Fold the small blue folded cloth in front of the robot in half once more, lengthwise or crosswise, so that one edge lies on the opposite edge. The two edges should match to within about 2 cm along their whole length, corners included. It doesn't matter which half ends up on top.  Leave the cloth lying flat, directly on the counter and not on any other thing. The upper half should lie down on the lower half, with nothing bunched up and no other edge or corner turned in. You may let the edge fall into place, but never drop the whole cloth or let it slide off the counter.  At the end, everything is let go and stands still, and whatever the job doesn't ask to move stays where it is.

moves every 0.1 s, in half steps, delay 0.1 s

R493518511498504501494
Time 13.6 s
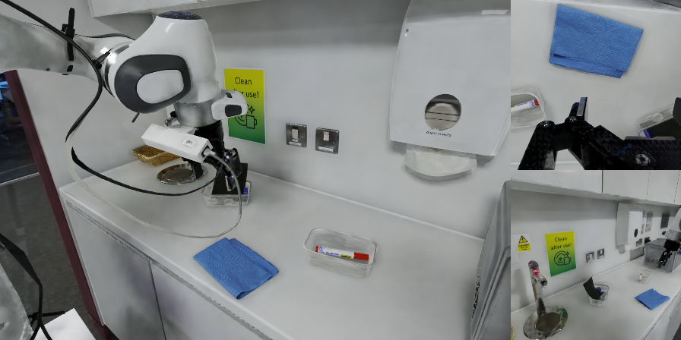C524 R476576402505597525416490553087e380505311

R484536521496506501494
R469576546489514503480
R458610565484520504484
R453636574480526505469
R453650576476530506479
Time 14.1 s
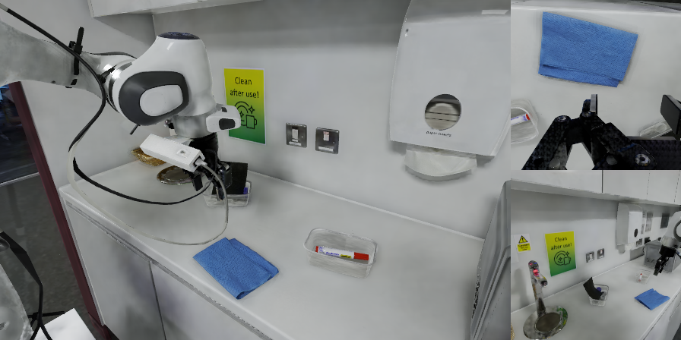C524 R470589409503598518420492560065e383504317

R461656566473534507472
R472660557469538508479
R487632540476530506489
R501604527483522502500
R512556518492512500500
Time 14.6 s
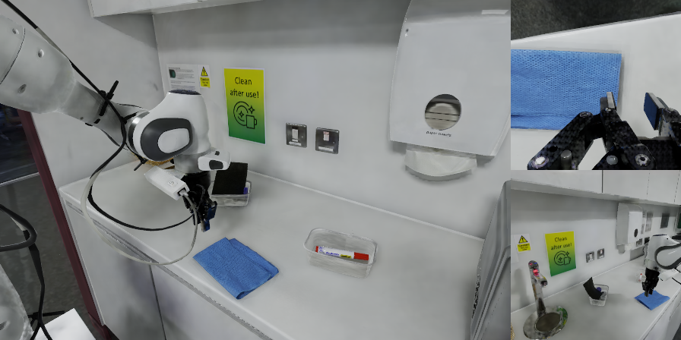C524 R462618417499600501433498574036e392502332

R515520512497508497500
R514496510499504496500
R512488509
R511490507
R509492506
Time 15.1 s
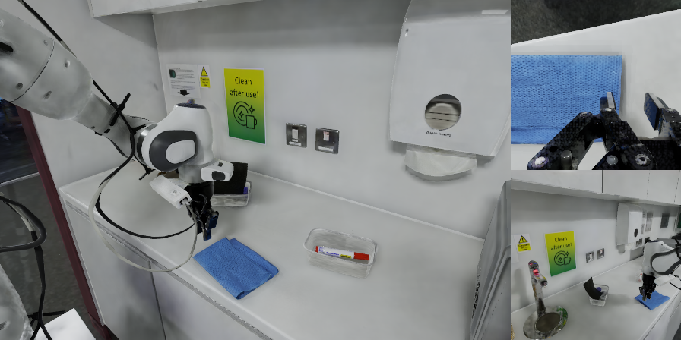C524 R463621418498600500435499576036e395502337

R507494504
R503496503
hold
hold
hold
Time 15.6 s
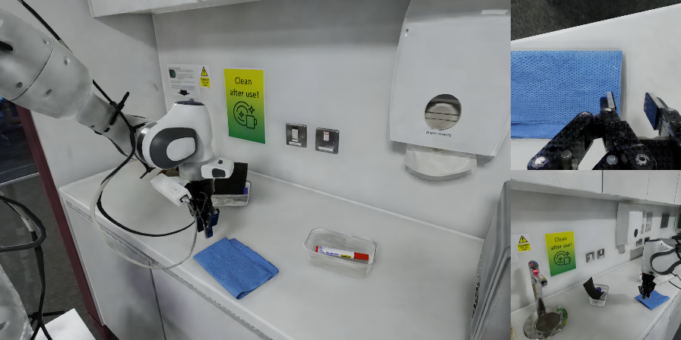C524 R463620419500600500435500576036e396502337

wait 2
R505512497
R507522496
R507544496
R508562494
R504566493
R502560492
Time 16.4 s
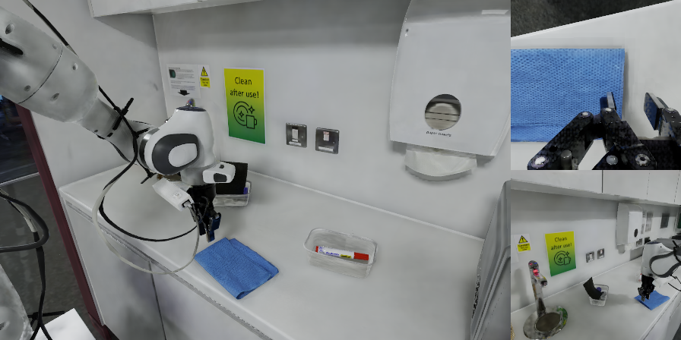C524 R464626419500600500435500576036e398503339

R502544492
R502530492
R500518492
R500512492
R500508492500498500463
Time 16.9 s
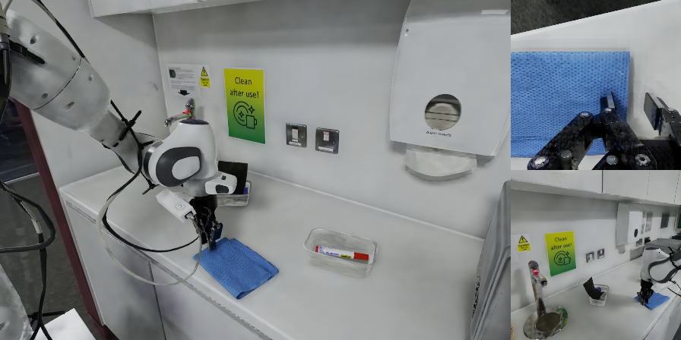C524 R465631420500600500435500576036e400503342

R500508492500498500463
R498508491500498500467
R498508491500500500477
R498508491499500502487
R496508491499500502492
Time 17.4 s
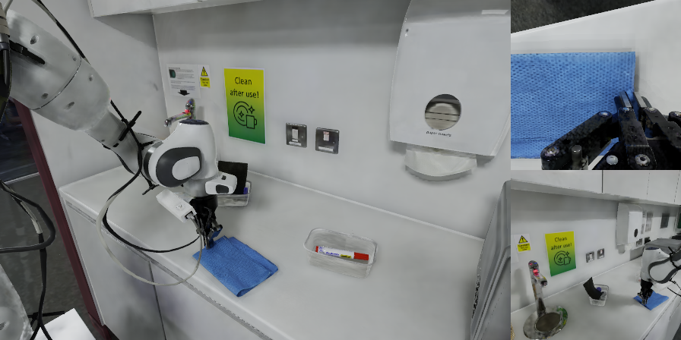C524 R465631419501600500435500576008e400503342

R498506491499498502492
R498504493499498502492
R499502496
hold
hold
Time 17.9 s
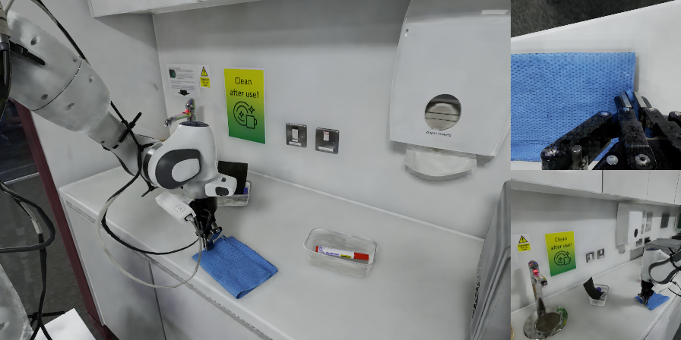C524 R465632419500600499435501576008e401503342

hold
hold
hold
hold
hold
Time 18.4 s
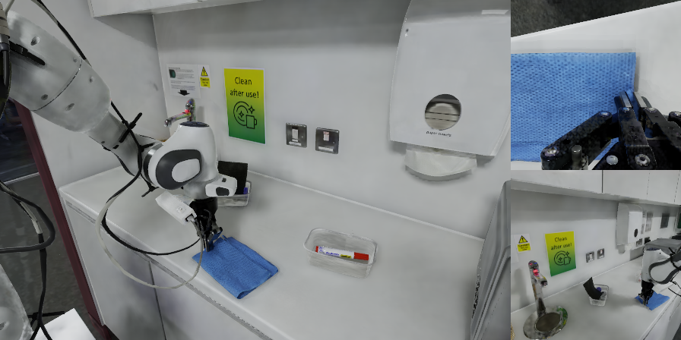C524 R465632418500600499435501576008e401503342

R498496501507502504492
R499494502510502509492
R500488500522500518492
R501482498531500525492
R501474496541500532492
R502466494548500538492
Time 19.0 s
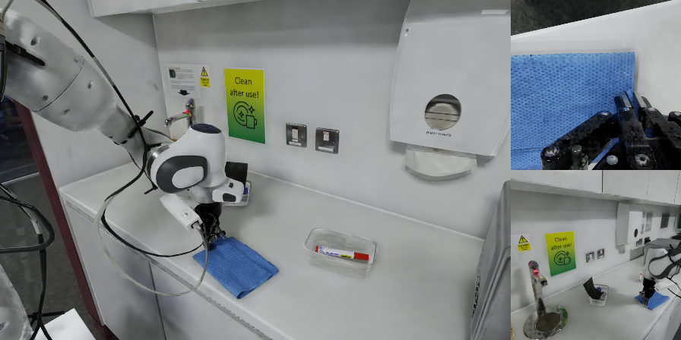C524 R465631418487598514437481575008e402503341

R500460492551498543492
R500456494555498544492
R505448497556498544492
R510444503556498544492
R520428501555496544492
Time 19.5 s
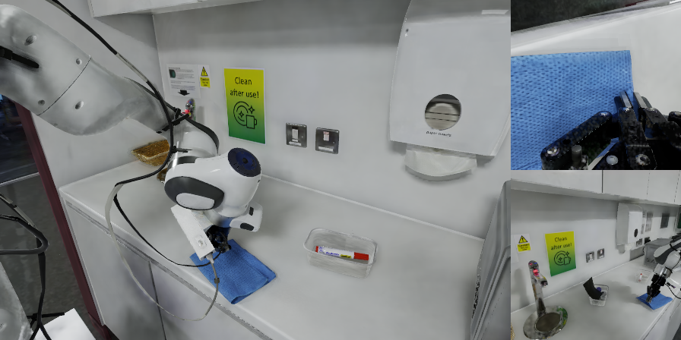C524 R465625415462580546449440562008e405503338

R527414499551496543492
R542410484539496533492
R553410471527496524492
R564426455517496515492
R571438445511496511492
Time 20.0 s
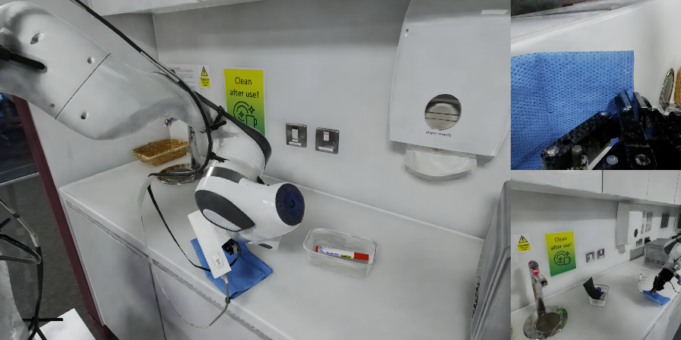C524 R471611409448557564463418544008e412505339

R573472435510496511492
R576500427508494510492
R571538430504492509492
R565564435501492511492
R561578442498490508492
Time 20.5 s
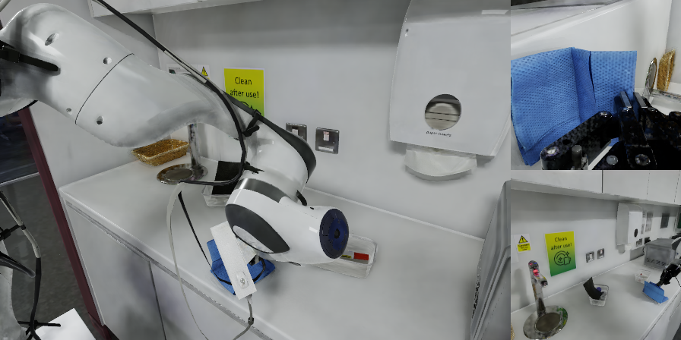C524 R484610396448550569467413538008e422508341

R560582446497490505492
R559568452493492502492
R556552455490492499492
R545530464490492497492
R536520473490492497492
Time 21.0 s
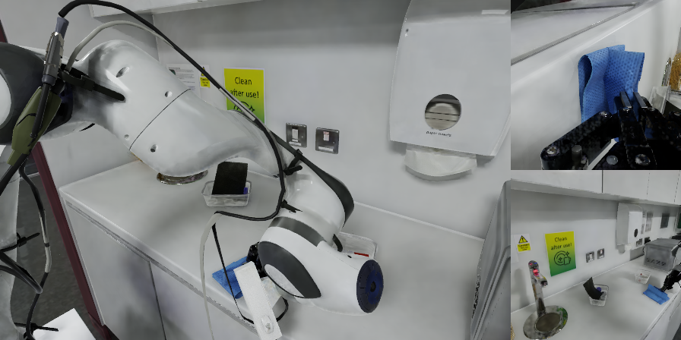C524 R492623387447551568467414539008e434515345

R521510483492492500492
R513504491492492500492
R508500494494492500492
R505496495494494500492
R503496497496494501492
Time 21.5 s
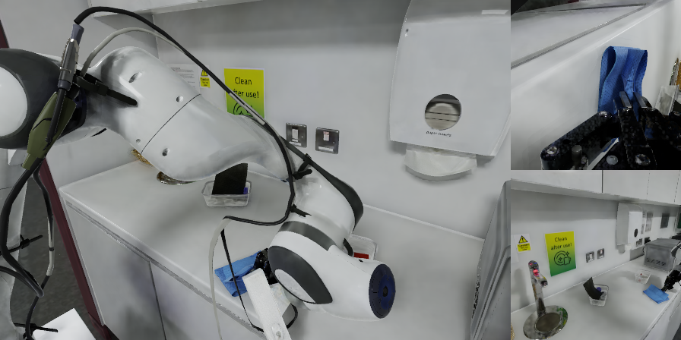C524 R495625384447553566465415541008e437517346

R503496497496494501492
R502496499495496503492
hold
hold
hold
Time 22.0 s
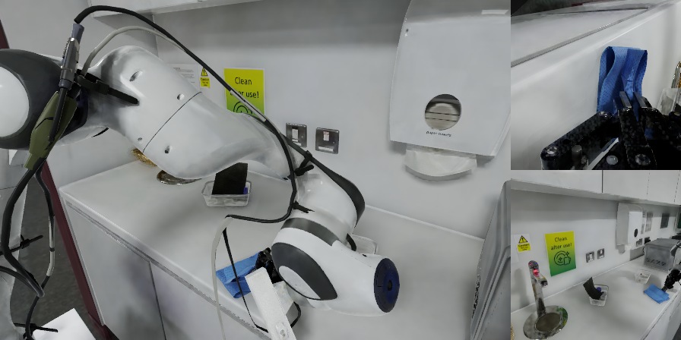C524 R496625384446555564464416541008e437517346

hold
hold
hold
hold
hold
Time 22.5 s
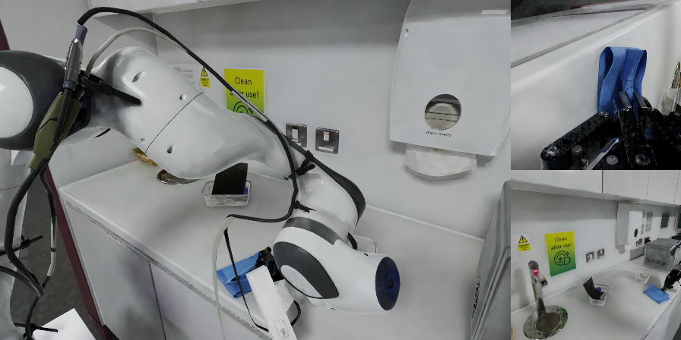C524 R496625384445554564465416542008e437517347

R500500500501500498516
R500500500501500498516
R500500500501500498515
R500500500501500498505
hold
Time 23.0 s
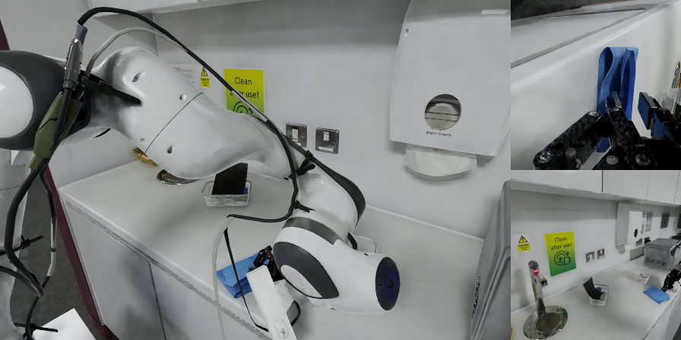C524 R496625384445554564465416542024e437517347

hold
hold
hold
hold
hold
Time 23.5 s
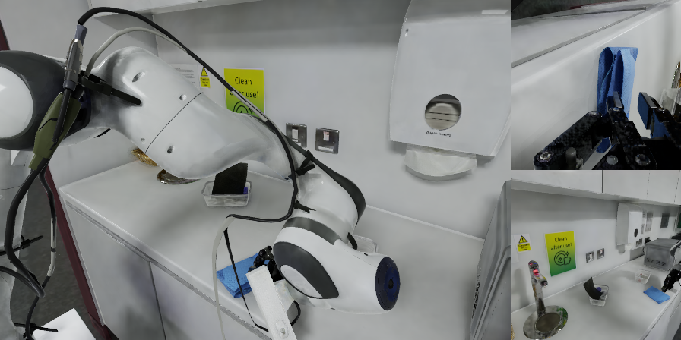C524 R496625384445554564465416542023e437517346

hold
R503492495494500492508
R509486488487500486508
R515464483470500473524
R516444479458502464518
R508420486449504457532
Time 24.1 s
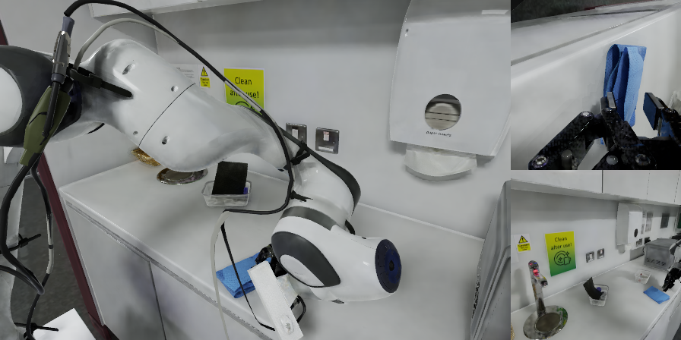C524 R500624381451567555455426551044e431513344

R496404491448504453523
R484394500448506453516
R474394505450506454507
R471416509461508460500
R471440509471508469500
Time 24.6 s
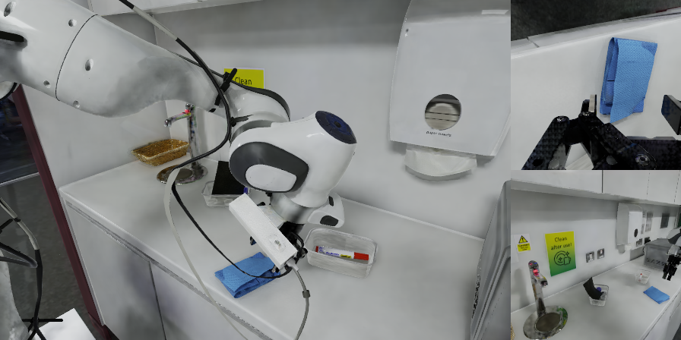C524 R501604381475593525437465569069e410504335

R477474502484506483500
R483498495492506492500
R489512493496506499500
R493516496498506499500
R495514497
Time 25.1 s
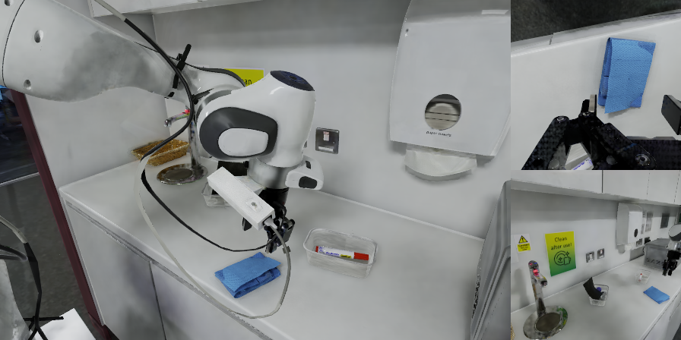C524 R499600381483597520436474572069e402502329

R494512498
R494508498
R496504499
R496500501
R498496501
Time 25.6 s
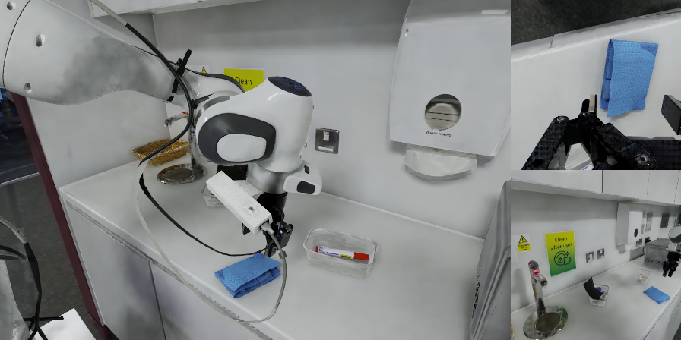C524 R499601381483597519437474574069e401502329

hold
hold
hold
hold
hold
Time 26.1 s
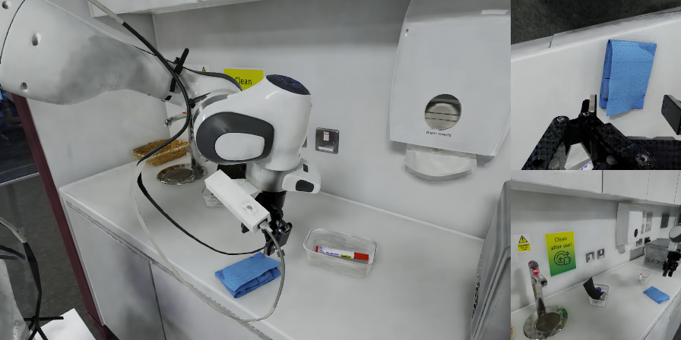C524 R498601381484597520437474574069e401502329

hold
hold
hold
hold
hold
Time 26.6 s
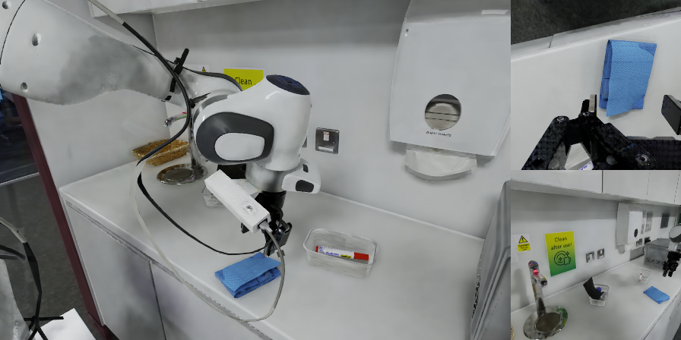C524 R498601381484597520437474574069e401502329

hold
hold
hold
hold
hold
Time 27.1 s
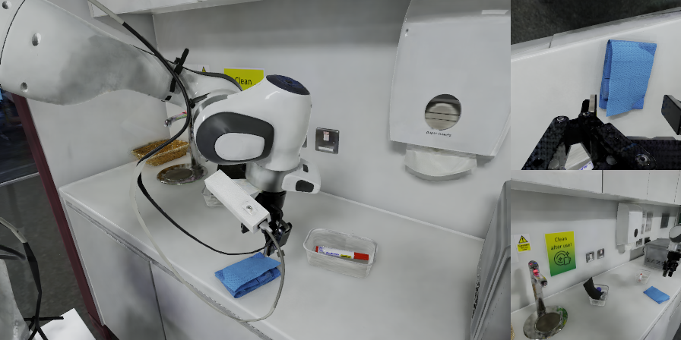C524 R498601381484597520437474574069e401502329

done
